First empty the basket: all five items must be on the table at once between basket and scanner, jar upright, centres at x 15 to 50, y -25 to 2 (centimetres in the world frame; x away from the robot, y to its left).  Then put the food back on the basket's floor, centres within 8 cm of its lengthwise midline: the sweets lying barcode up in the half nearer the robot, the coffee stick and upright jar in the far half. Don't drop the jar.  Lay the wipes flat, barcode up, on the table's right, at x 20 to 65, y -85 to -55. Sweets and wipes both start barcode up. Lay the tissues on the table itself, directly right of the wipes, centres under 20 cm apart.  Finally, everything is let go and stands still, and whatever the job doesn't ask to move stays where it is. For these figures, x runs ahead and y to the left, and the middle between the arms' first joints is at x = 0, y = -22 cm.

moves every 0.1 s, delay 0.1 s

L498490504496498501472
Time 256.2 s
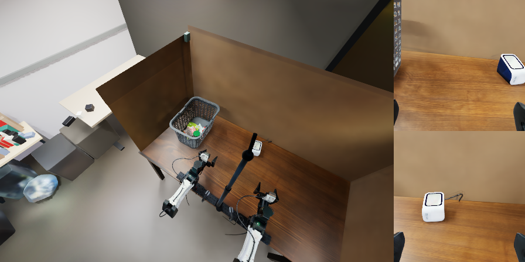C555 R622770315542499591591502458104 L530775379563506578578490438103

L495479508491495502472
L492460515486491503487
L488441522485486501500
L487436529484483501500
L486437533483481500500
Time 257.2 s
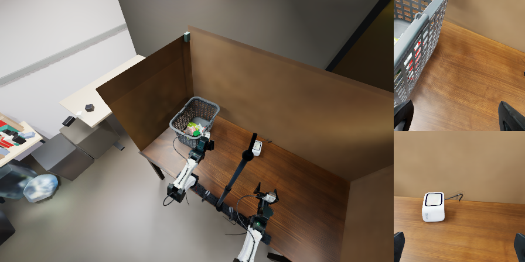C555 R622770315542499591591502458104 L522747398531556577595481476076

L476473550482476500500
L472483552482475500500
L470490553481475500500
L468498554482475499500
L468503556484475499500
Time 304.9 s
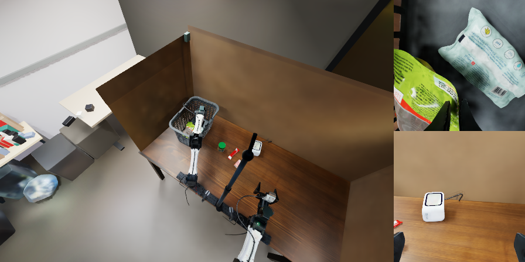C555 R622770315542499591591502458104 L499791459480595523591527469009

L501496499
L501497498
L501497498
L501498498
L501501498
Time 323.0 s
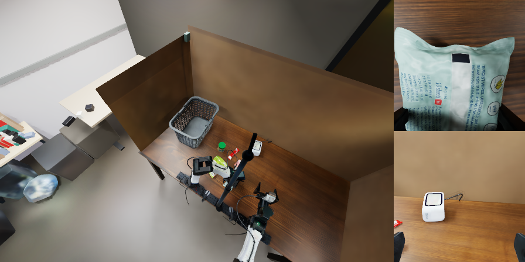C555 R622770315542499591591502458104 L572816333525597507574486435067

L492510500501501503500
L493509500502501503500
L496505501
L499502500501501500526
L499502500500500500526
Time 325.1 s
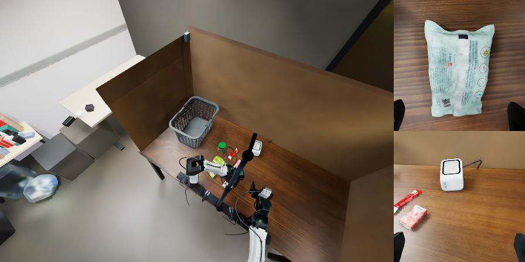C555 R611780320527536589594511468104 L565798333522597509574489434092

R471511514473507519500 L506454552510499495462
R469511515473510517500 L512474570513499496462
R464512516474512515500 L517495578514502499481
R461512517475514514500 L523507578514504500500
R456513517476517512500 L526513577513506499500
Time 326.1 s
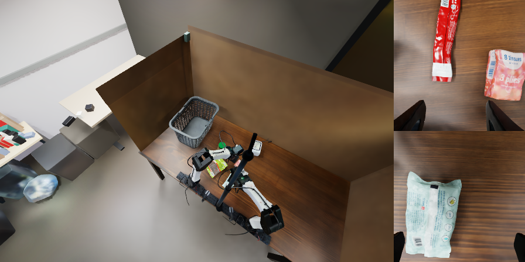C555 R575800330516597520580499441104 L576802385526591533574503433054

R479502506496511505500 L512495525506504497500
R487499504499507503500 L509491517504503497500
R493498502500503501500 L506489512503501497500
R495498502 L507489511502500497500
R495499502 L507490511502500496500
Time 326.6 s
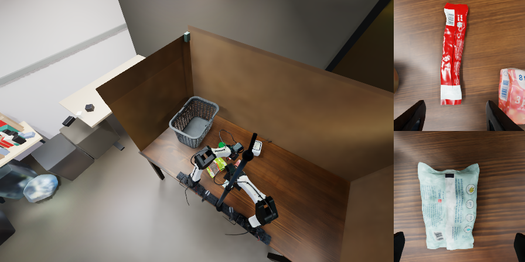C555 R571800330514598515575500434104 L578803389527590534571505430054

R496499502 L506490511502499496500
R497499502 L504492507501500497500
R498499501 L503495504
L503496501
L502498500
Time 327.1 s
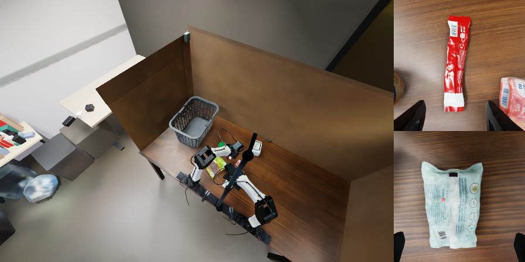C555 R569800331514598515575500434104 L579801391529589536572505431054

L502499500
hold
hold
hold
hold
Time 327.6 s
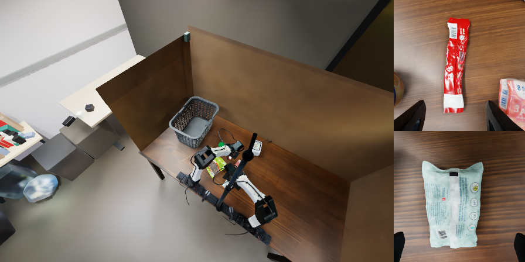C555 R569800331514598515575500434104 L579801391530588536572504430054

L501510504
L502520508500501501500
L501530509499503502500
L498536507498504504500
R498513501499498500500 L501540506498503504500
R495527501499497500500 L503545506498502504500
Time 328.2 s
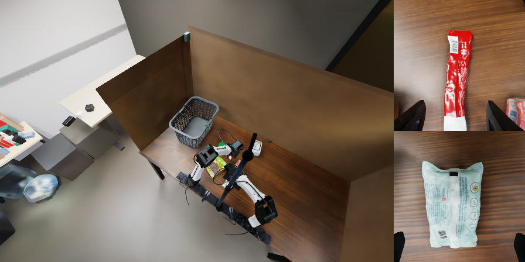C555 R569800331514598515575500434104 L583808398533587538571504429054

R498539502498497500500 L502543504497502504500
R505548496496497499500 L501535503498501503500
R509544493495498498500 L500521502
R510537492496498498500 L500513501
R509525492497499499500 L499508499
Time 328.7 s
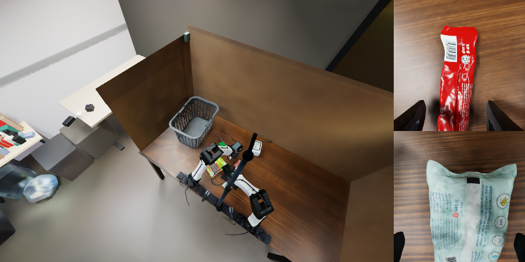C555 R567814335512598518577502436104 L585819400532588536570504429054

R510518492497499499500 L498506499
R510513492497500499495 L499505499499500501495
R510512492497500499495 L499505499499500501495
R510511492497500499492 L499505499499500501492
R510510491497500499492 L499505499499500501492
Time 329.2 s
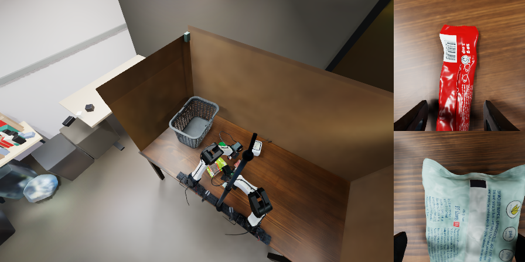C555 R567816335512598518578502437096 L585820400531588536570504429046

R509510491497501499492 L499505499499500501492
R509510492497501499492 L498505498499500501492
R507507494498500499492 L498504498499501501492
R504504497498500500492 L498505497499501501492
R502502498499500500492 L499505496499501501492
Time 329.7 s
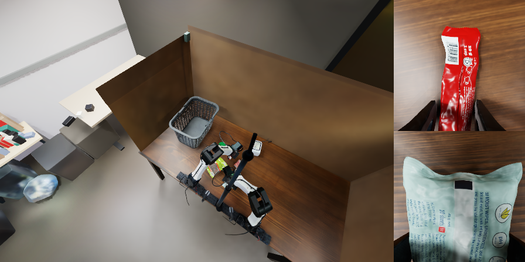C555 R569818333513598515577500437081 L585820401531588537570505429031

R501501499500500500492 L499505496499501501492
R498490505503500501492 L503491499500501498492
R496479511506500503492 L507477502502501495492
R494471514508500503492 L509467503503500494492
R493463517510500504492 L511458505504500493495
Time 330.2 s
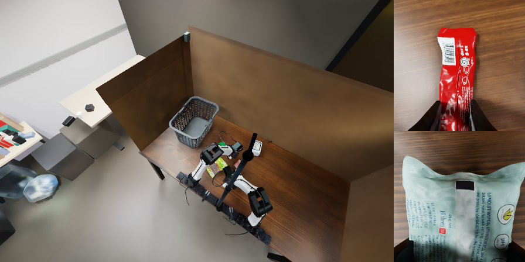C555 R569818333513598515577500437067 L585820401532588536570504428025

R494460514508500503492 L508456504504500495495
R495461511506500502492 L506456505503499496506
R496468510505500502495 L504462504503499497500
R497467507503500501506 L502463503502499498500
R499463503501500500500 L498462501502499500500
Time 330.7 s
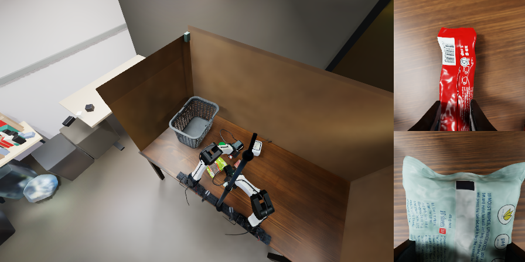C555 R570812331514598512577497437067 L584815399529590533569504428025

R497466508504500501500 L501462503503499498500
R494472513507500503500 L506464506505499495500
R494477513507500503500 L506468507505499495500
R495479511507500502500 L505472505505499495500
R495479512507500502500 L505473506505499495500
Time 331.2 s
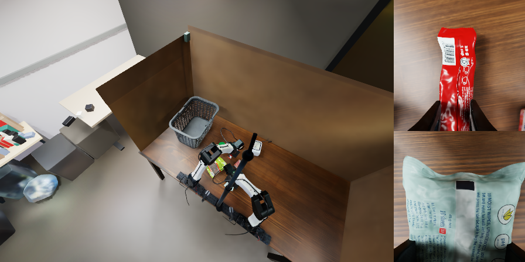C555 R570808330515598510577494437067 L583813399527591531569504428025

R495479512507500502500 L505473506505499495500
R496482510506500502500 L504476505504499496500
R498490505504500501500 L503485504503499497500
R500497501 L500495501
L498501500
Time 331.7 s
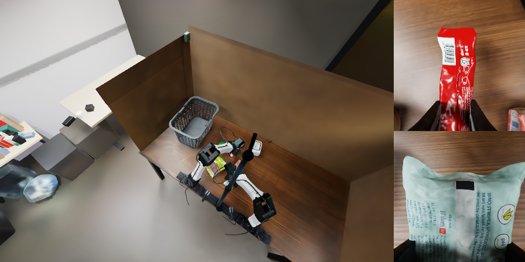C555 R569803333513598516577500437067 L585805400532588535569503428025

L498502500
L498502500
L498502500
L499502500
L499502499
L499502499
L499502499
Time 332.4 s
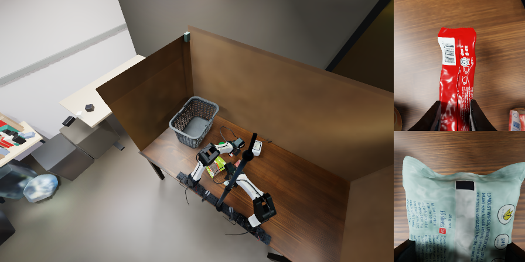C555 R569803334513598516577500437067 L585805400531588535570504428025

L499502499
L499502499
R517497497498502500500 L492487506
R534493495497503501500 L485472513500498501500
R556489490497503501500 L476450523502498500500
R568489485495502502500 L474430535504498498500
R573492477493500502500 L468422539506499497500
R573494476493498503500 L466424539506500497500
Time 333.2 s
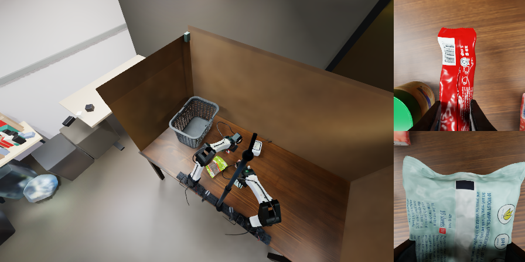C555 R593796331515598513570499428067 L573789407525590536574507433025

R571495475494496503500 L462430536505501498500
R570495475495495504500 L461433535505502499500
R568496475496494504500 L459435535506502498500
R568495477497494504500 L458434535507502498500
R569494480500493503500 L455437535507502498500
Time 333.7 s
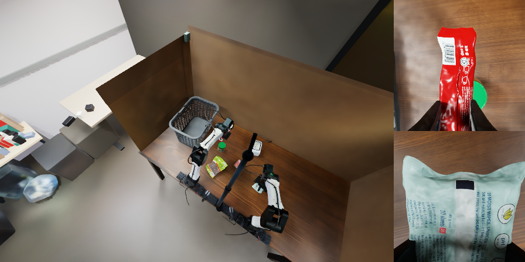C555 R626793319515599505564494423067 L553763421522588542578511438025

R571494484502493503500 L454440536508503497500
R571503483501493503500 L451454539507503498500
R571511484502493504500 L449467542506503499500
R568523485504492504500 L449489547503504500500
R566532486505492503500 L448504550501505499500
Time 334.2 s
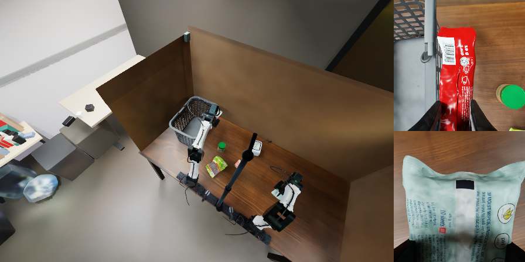C555 R659792308517598506561494421067 L529739437521581554582516445025

R549549491505492503500 L456530550497506498500
R536561497505493503500 L464549549494508497500
R514561501503493505500 L479565544492509496500
R495562498501495509500 L487574540490508496500
R488550499501496509500 L495583531489507496500
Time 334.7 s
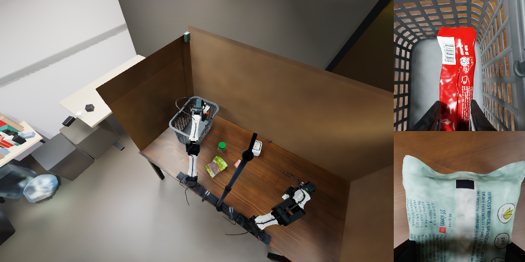C555 R677809306521597511564495424067 L511755456523583550582512444025

R489539500501497507500 L499591527488506497500
R489528500501498507500 L501596520488505497500
R489523499501498507500 L502597516489503498500
R490520499501498507500 L501594509490502498500
R490520500501498507500 L501591506492502498500
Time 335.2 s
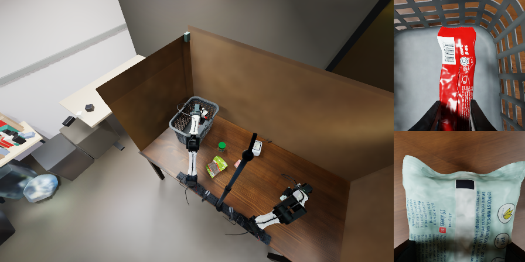C555 R676814306520597512565495424067 L511787466525587542581506441025

R490520500501499507500 L500578501493502497500
R490519500501499507500 L499566497494501497500
R491516499501499506500 L499549495495501497500
R495508500501499503500 L499538495496501498500
R498503500 L499529496496502498500
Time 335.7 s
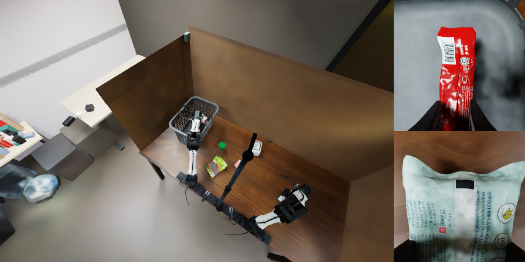C555 R674818306515598512566499425067 L512806468525588541581505441025

L499525496495502498500
L499522496495502498500
L499521496496501498500
L499518497496501498500
L499518496496501498500
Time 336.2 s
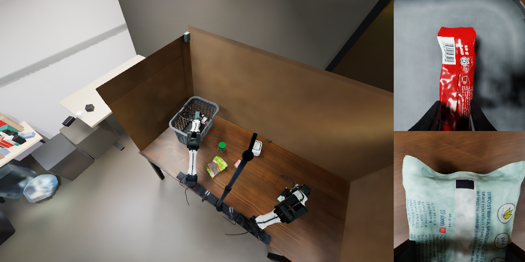C555 R674818306514598513567500425067 L512808467525588540581504441025

R501500500500500500526 L499516497497501498526
R501500500500500500526 L499510498498501498526
R501500500500500500514 L500505498499501499514
L501502499
L501502499
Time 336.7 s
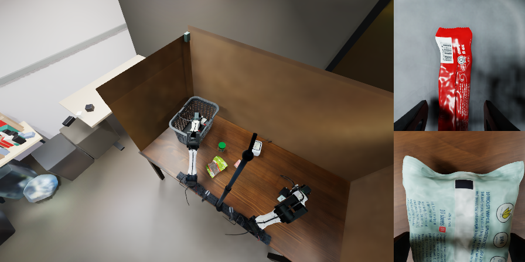C555 R674818306514598513567500425092 L511812467527589538580500440050

hold
hold
hold
hold
hold
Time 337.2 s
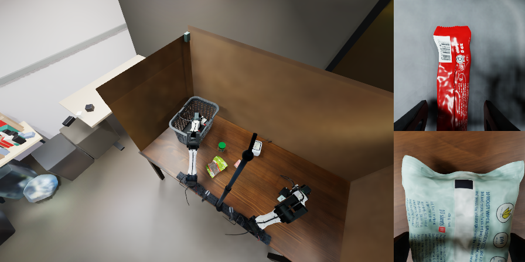C555 R674819306514598513567500425092 L511812467528589537580500440050

hold
R505488503501500497500 L499489503502500500500
R509478505503500494500 L499479505505500500500
R509462504503500493500 L495464501505500500500
R508446502504500492500 L491449497506500500500
R503426502504500492500 L485427490507499499500
R498415501504500493500 L481408486509499498500
R485416508502499495500 L480399483511498496500
R475421516501498497500 L483400484512498495500
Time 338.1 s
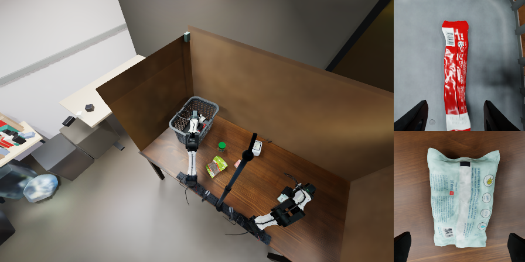C555 R669798303512599511566501425092 L506795460528588538581500441050

R461436531499498499490 L488401483513498494540
R452449542497498500490 L492400482514498494540
R447466551496500501495 L499395479516497493525
R447477554496502500500 L504390477518497492507
R449493557495504500500 L520399467516498494500
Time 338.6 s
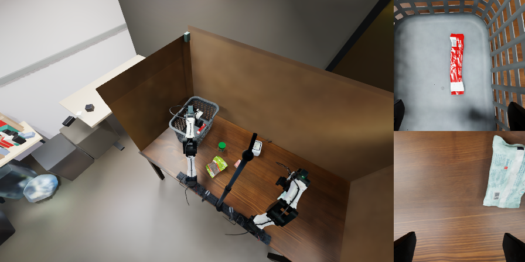C555 R648781320504600507573502432082 L503765452532582548582501443096

R449504557494505501500 L533410458514499495500
R449510556494507501500 L550435449509501498500
R449511556495507500500 L561455444506503501500
R449512556496507499500 L561483440502503503500
R448514556497506498500 L556502442500501504500
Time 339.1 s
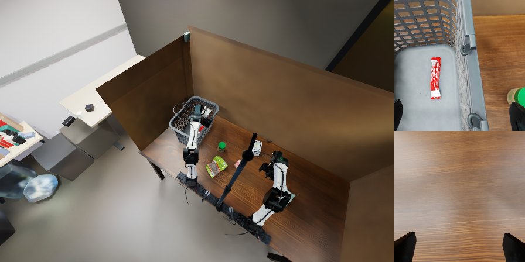C555 R625787345498600499574500433082 L524743433538575554577506437096

R447517555499506498500 L548519449499499505500
R446518554499506498500 L542529453499497504500
R448517549501506498500 L531543460497495503500
R449516547502506498500 L523553464495494502500
R460510535503506498500 L516559469494493502500
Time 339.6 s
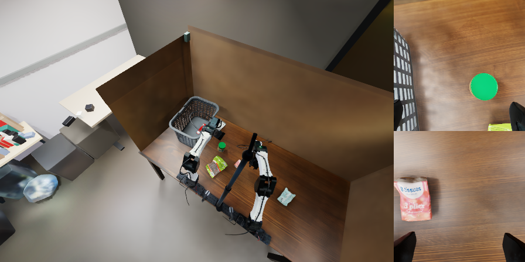C555 R603797367498600497573499432082 L546762414538580546572506431096

R469506527503506498500 L514562471494493501500
R483500514502505499500 L511558475495493500500
R492496508502504499500 L510554477496494499500
R495495503 L507539484497494499500
R495495502 L505529488498495499500
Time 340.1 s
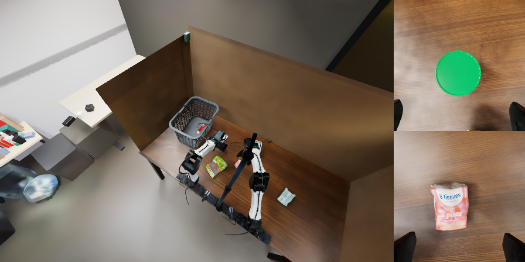C555 R596800373499600499570500429082 L552790404536585540573501432096

R495495502 L502513495499496500500
R495495502 L500503497500496500500
R495496501 L500496500501497500500
R496499500 L500496500502497500500
L500495500502498500500
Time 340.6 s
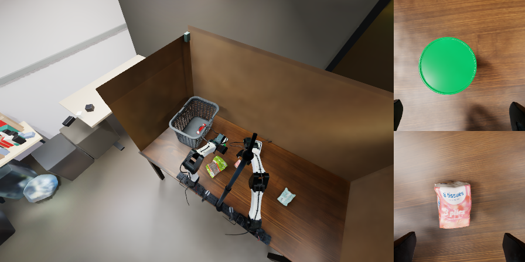C555 R595799374499600499570501428082 L553794403535585539575500434096

L500495499
L500495500
L500495500
L500495500
L500495500
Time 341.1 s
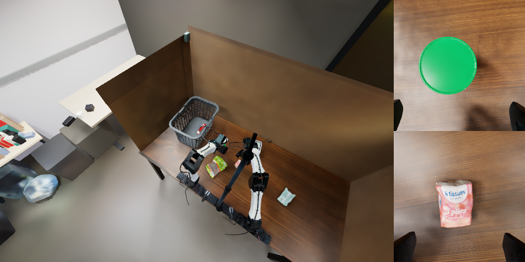C555 R595799374499600499569500428082 L553794403534585540576501435096

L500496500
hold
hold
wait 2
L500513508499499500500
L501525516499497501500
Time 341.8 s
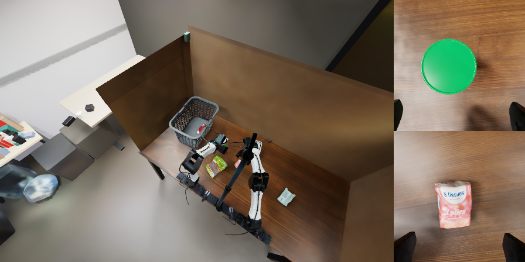C555 R595799373499600499569500428082 L553793403535584542576501435096

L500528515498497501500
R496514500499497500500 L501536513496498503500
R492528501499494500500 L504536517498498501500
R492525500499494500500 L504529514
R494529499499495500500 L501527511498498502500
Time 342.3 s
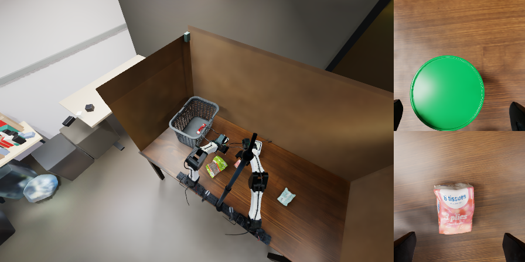C555 R594805373500600498572499430082 L557803409535584542577501436096

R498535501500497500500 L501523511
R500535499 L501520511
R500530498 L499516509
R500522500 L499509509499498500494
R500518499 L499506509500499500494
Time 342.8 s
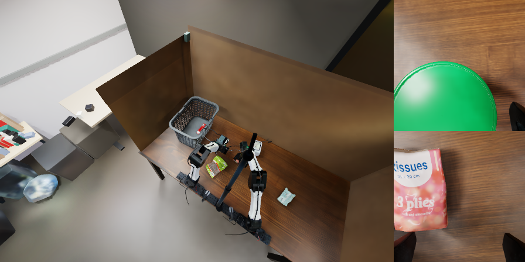C555 R593814374500600500573500431082 L558808410534584541577501436093

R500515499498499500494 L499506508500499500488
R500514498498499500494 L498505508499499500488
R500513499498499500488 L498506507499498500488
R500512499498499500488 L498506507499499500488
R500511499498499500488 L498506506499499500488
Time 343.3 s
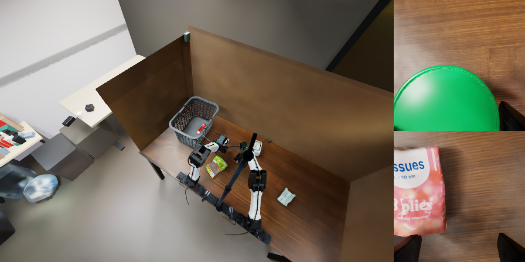C555 R593816374500600500573500431067 L558809411534584542577501436071

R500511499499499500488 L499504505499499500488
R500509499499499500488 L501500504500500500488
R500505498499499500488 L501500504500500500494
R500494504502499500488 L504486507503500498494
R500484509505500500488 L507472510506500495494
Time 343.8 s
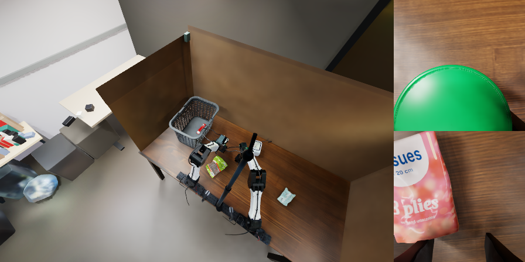C555 R593818374500600499573500432044 L557810412533585542578501437067

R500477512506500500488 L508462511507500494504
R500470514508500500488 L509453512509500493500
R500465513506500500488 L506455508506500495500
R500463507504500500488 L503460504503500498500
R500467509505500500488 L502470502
